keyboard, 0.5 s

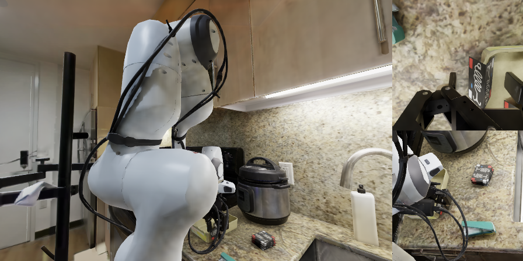R 61 374 650, 1 100 0, -57 0 82, 61. Camera 404, 0 -6 100, 100 4 0

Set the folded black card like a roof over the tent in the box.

> r18 q41 z17
